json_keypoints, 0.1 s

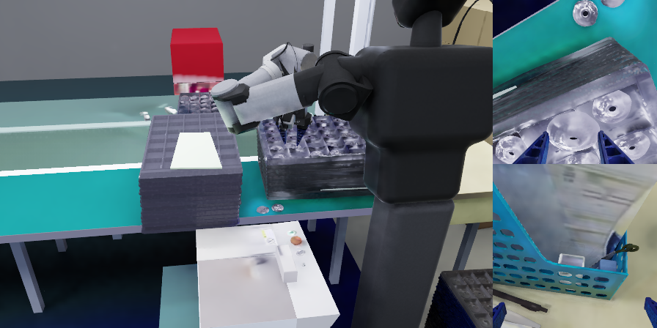R 444 -334 235, 79 19 -58, 26 -97 4, 103. L 255 256 223, 1 0 -100, 45 89 0, 39. Camera -939 559 813, 87 -11 -48, -13 -99 0
{"right": {"points": [348.8, -356.3, 305.3, 428.0, -274.5, 232.9, 459.5, -393.7, 237.9]}, "left": {"points": [254.4, 256.4, 342.7, 268.5, 282.4, 222.7, 241.8, 229.4, 222.7]}}

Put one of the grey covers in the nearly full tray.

{"left": {"points": [261.4, 240.6, 344.8, 278.6, 258.4, 225.2, 255.2, 220.2, 224.6]}}
